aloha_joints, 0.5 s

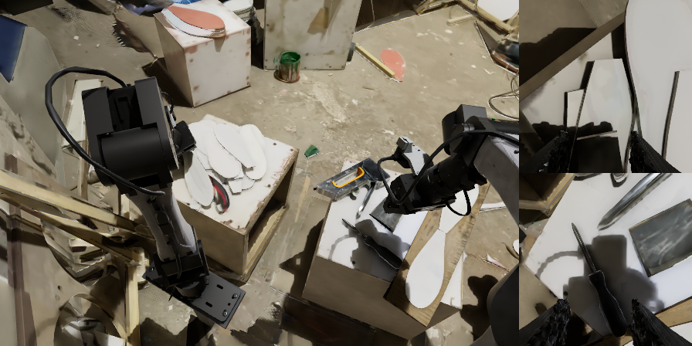R joints 17 100 82 -67 -19 -26, 305 -76 121, -2 33 -95, 69 -68 -25, 41. L joints 46 96 49 -20 15 -13, 277 453 19, 45 9 -89, 75 -58 32, 39. Camera -124 4 704, 51 28 -81, 48 -87 0
[0.800, 1.684, 0.862, -0.346, 0.258, -0.231, 0.42, 0.305, 1.744, 1.435, -1.173, -0.324, -0.452, 0.44]

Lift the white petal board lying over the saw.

[0.800, 1.684, 0.862, -0.346, 0.258, -0.231, 0.41, 0.425, 1.627, 1.331, -1.268, -0.033, -0.734, 0.43]
